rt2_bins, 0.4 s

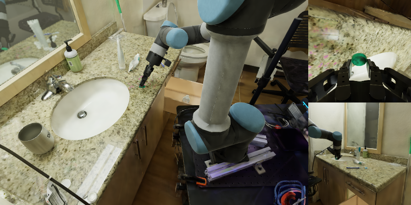R 299 371 56, -42 46 -78, -87 5 50, 29. Camera -353 322 618, 67 -1 -74, -1 -100 0

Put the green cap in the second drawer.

0 153 58 135 140 154 69 255
